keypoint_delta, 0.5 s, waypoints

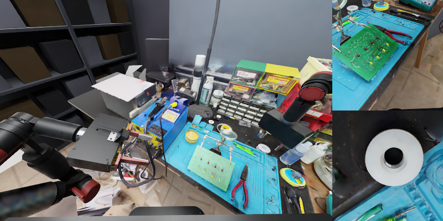R 491 459 317, 20 97 9, 36 1 -93, 67. L -60 293 179, 94 34 -4, -4 -1 -100, 70. Base. Camera 530, 0 64 77, 100 0 0

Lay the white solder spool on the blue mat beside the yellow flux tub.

R501542499501502493497501503 L500500500501499500501499500 B500500500
